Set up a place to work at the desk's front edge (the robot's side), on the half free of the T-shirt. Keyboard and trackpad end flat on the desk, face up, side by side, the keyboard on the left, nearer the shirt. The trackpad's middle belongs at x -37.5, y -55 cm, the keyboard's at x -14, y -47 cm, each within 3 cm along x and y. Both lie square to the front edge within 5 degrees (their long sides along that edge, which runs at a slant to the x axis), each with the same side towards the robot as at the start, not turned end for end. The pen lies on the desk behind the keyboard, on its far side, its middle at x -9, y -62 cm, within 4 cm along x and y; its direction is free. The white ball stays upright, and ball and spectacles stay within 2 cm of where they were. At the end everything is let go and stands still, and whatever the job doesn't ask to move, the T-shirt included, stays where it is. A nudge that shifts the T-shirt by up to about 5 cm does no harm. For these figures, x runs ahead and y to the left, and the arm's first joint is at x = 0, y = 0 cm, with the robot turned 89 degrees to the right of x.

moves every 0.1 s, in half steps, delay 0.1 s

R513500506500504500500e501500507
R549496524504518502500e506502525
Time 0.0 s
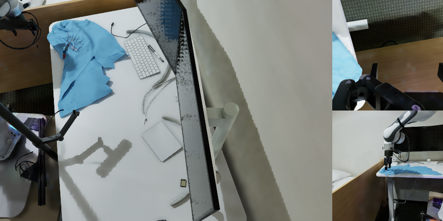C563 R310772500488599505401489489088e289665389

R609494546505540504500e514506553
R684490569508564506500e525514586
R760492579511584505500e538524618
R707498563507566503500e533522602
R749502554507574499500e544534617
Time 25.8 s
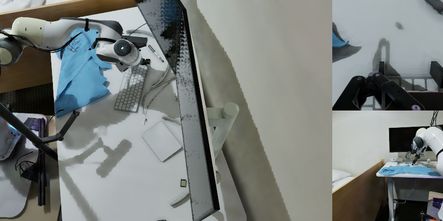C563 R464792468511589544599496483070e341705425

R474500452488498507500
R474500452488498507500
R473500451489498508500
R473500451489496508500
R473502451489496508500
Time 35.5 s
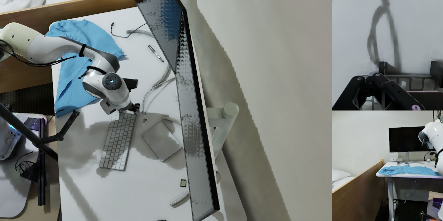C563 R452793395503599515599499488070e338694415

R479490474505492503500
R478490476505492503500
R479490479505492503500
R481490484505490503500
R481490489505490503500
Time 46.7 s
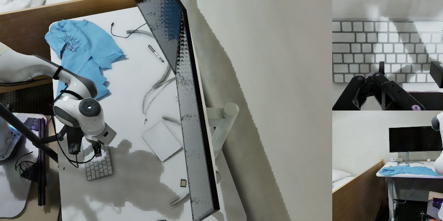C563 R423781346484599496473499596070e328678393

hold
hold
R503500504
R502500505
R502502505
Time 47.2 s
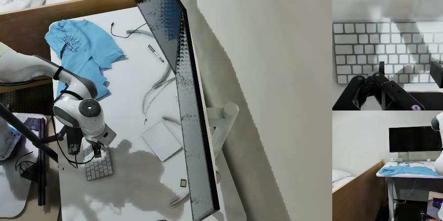C563 R423781345484599495474500597070e328678393

hold
hold
hold
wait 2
R522506506
R543510512
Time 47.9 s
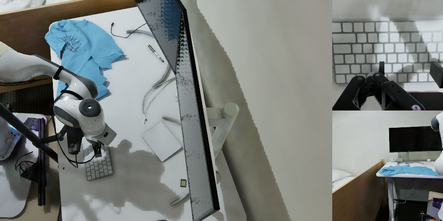C563 R423781346484599496475500597070e329679394

R569518518
R585526521
R571526514
R553542506500496504500
R537556498
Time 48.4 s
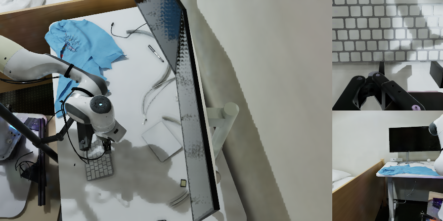C563 R434784350486599496475501597070e336684396

R521554497
R514546494
R512528494
R511512496
R503502495
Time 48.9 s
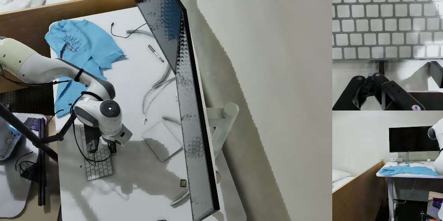C563 R436792350483598495475501597070e341690397

R495498493
R488498492
R480498490
R474498490
R469496491
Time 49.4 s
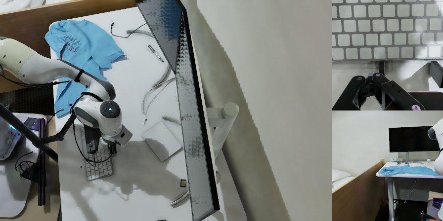C563 R436793349483598495475501597070e341690397

R464496492
R461496494
R458496495
R455496496
R453496495
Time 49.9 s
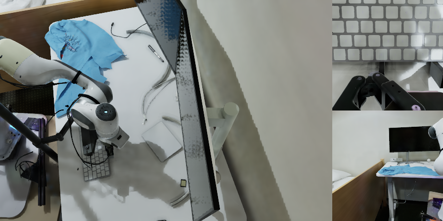C563 R433793348484599496476500597070e340688397

R453496495
R452496493
R452496493
R452496493
R452496493
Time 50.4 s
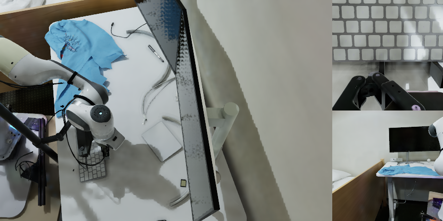C563 R429793346484599497476500597070e337686397

R453496495
R453496495
R453496495
R453496495
R453496495500494500500
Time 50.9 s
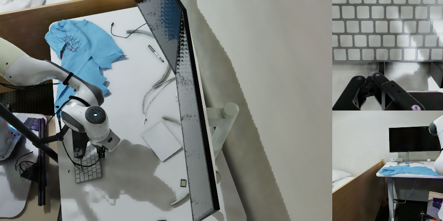C563 R424793345484599497477500597070e334683396

R455496496
R455496496
R455496496
R455496496
R455496496
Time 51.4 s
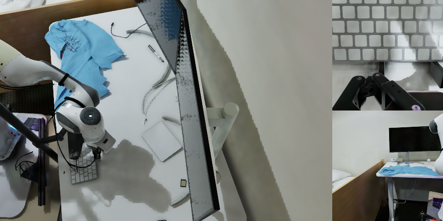C563 R420793344484599496477500597070e331681395

R459496498
R461496497
R467496500
R471496499
R475496501
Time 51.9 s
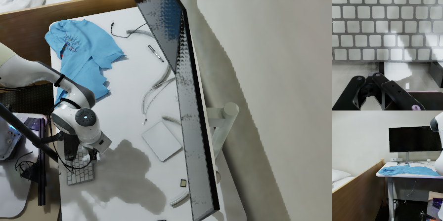C563 R416793343484599496477500597070e329679395

R479496501
R489482504
R499468506
R515450510
R529434514
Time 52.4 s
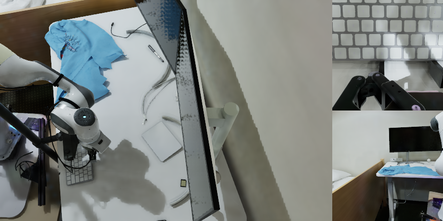C563 R416791343484599497476500597070e328678394

R535428515
R539430512
R523450507
R512470499
R499488493
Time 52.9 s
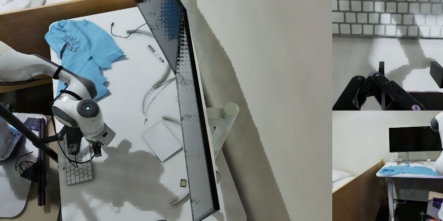C563 R423781346486599497474499597070e328678394

R494496490
R494500490
R494498490
R495498491
R497498496
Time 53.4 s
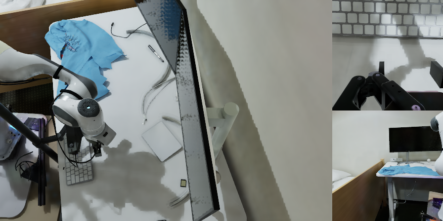C563 R423780346485599497474499597070e328678394

hold
hold
hold
hold
hold
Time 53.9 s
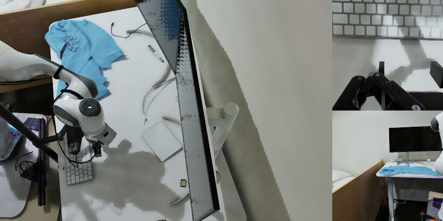C563 R423780345484599496474500597070e329679394

hold
R504498500501502498500e500500500
R520498501503504495500e508506506
R545500504503508488500e522518515
R575500505505510480500e536532526
R606500502507512472500e551548540
R634498498504512464500e566562552
R656492500499508460500e572576562
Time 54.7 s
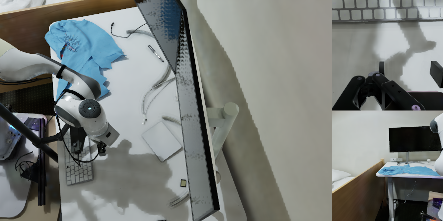C563 R432779347493600501481497598070e332681396

R673484506495504455500e575588570
R684474516490498451500e573596575
R685464525487494449500e568602575
R680458536484490450500e560604573
R671454547483486452500e552602567
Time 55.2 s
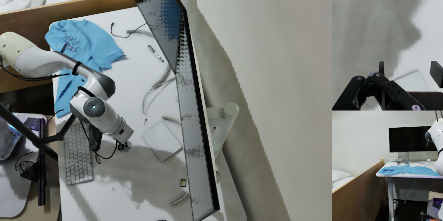C563 R461774352520598504486498599070e342694405

R654454554482484456500e545596559
R631458555482484460500e536586551
R605464549483484467500e526572542
R577470533485488475500e518554531
R550476515488490483500e511536519
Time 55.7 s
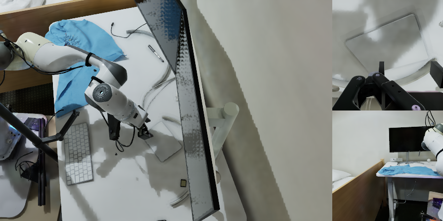C563 R483769363541591502481506598070e349707413

R532478502491492487500
R521478497493494488500
R518478495494494488500
R517478497494494490500
R517480497494494490500
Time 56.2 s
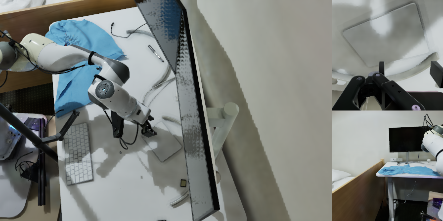C563 R487768364543590501479509597070e350710414

R513484500495496493500
R508492502496498494500
R505498504
hold
hold
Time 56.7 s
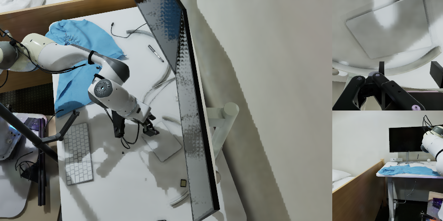C563 R489766364547588500478512597070e350711415

R496502498
R495500497
R495500497
R496500498
hold
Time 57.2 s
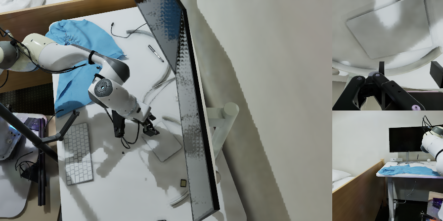C563 R489766364547588499478513597070e350711415

hold
R498498504
R498498504
R519512511504504495484
R537528520509510491484
R560544527513516486461
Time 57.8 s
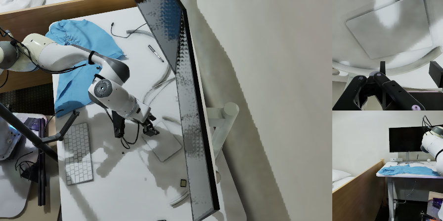C563 R490767364548588500479512597062e350712415

R575560529514520485472
R580562523511520486475
R585564521512522484460
R590562521512522484468
R585556521514520485478
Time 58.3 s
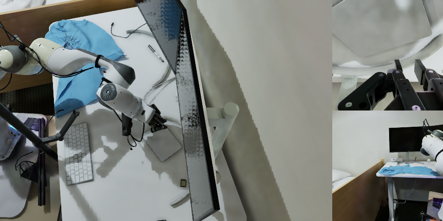C563 R499775370557582501490505599021e353718415

R570566516510514489484
R556578509508510493495
R540570504506506496500
R529560501504504497500
R522536500
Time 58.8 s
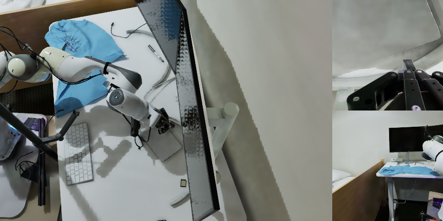C563 R507787373562579501497501600000e357728413

R519518502
R513508502504502502500
R506506496
R494508488504502506500
R485510484503500508500
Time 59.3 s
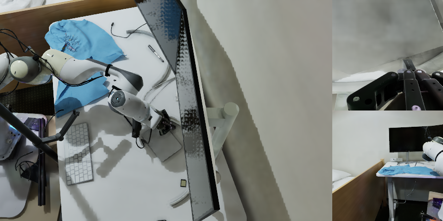C563 R509789372562578500498501600000e358730412

R477510484503500512500
R470510483502500514500
R464508483502500514500
R460504481501498516500
R456504481501498516500
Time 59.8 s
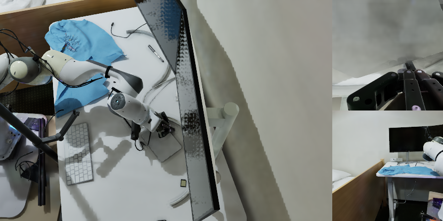C563 R507790370561580500499500600000e358730411

R452506479500498518500
R451508478500498518500
R448508479498498517500
R448508479498498517500
R447508481498498517500
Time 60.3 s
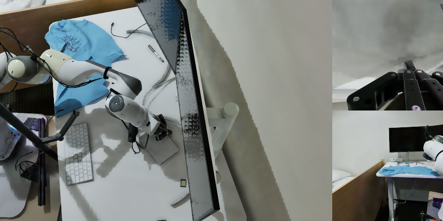C563 R503789366557582501500500600000e358727411

R447508481498496517500
R445508480500496518500
R445508480500496518500
R446508478500496518500
R446506478499496515500
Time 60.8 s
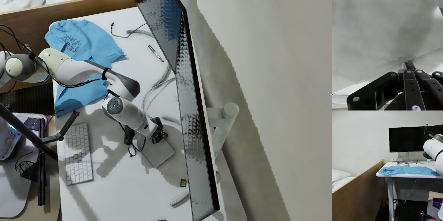C563 R499790362553585501499500600000e357725411

R448506479499498515500
R448506479498498513500
R447504481499498511500
R447504481499496511500
R447504481500496509500
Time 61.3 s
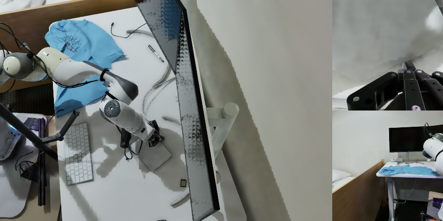C563 R495790358550586500500500600000e357723412

R448504479500496509500
R448502479500496509500
R451502481501498507500
R457502484501498507500
R462502491501496507500
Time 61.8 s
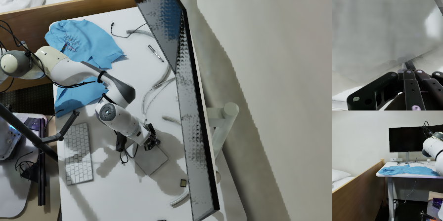C563 R490790354549587500500501600000e355721412

R468502493501496507500
R473480500501496507500
R478460505502498505500
R461434497497490505520
R443418490495484506520
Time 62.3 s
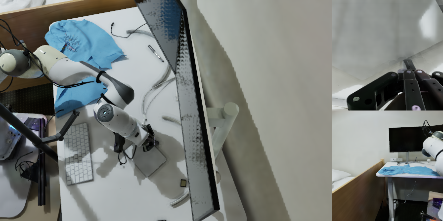C563 R489788353550587499499502600001e354719413

R416406477489474508540
R393400468487466509539
R392412470488466507540
R398426477490468506538
R423460494497478507528
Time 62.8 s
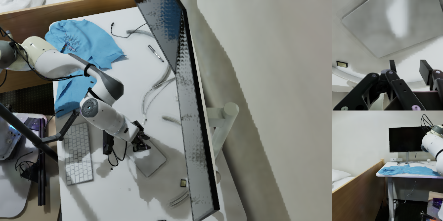C563 R479770346550587497485512598046e349709415

R445486504500486509519
R463502511501492507509
R473506509501494507500
R479504507501494507500
R479500506499496506500
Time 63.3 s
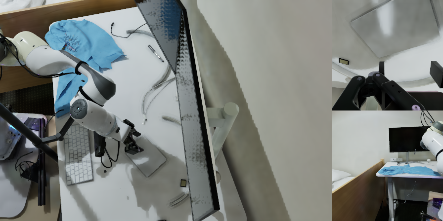C563 R473766345549587499479513597070e345703416

R484496506500496504500
R488494506
R492494503
R496496500
hold
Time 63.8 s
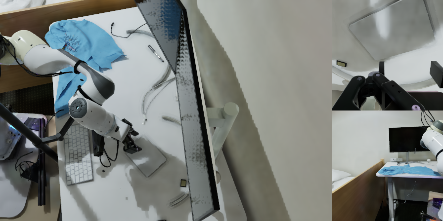C563 R471766346547588500477513596070e344702416

hold
hold
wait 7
R512510503502494501500
R522518506504488502500
R540532513506476501500
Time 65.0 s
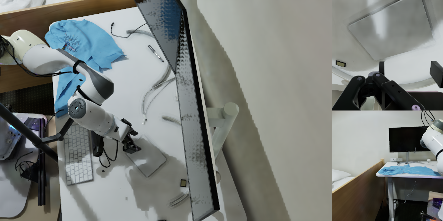C563 R470766346547588501475512596070e344701415

R559542515510466498500
R574548516512460497500
R583548516515456496500
R588550516515456496500
R590552517515456496500
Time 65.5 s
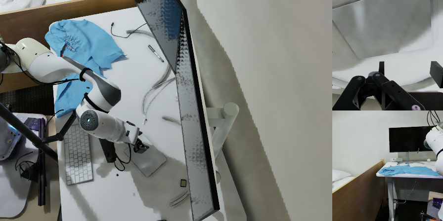C563 R477774350543589516455506589070e350705406

R587556518514456498500
R583558518514456498500
R569570513510468498500
R556580509506480496500
R540576508504490497500
